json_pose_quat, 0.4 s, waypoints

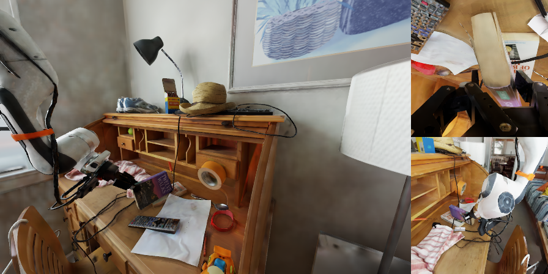R 558 -20 96, 61 -50 -61, 50 84 -19, 49. Camera 318 -598 435, 77 61 -19, 62 -79 1
{"arm": {"position": [0.558, -0.020, 0.096], "rotation": [0.394, 0.199, 0.875, -0.198], "gripper": 0.049}}

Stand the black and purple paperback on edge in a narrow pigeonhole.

{"arm": {"position": [0.555, -0.013, 0.095], "rotation": [0.369, 0.202, 0.886, -0.193], "gripper": 0.048}}
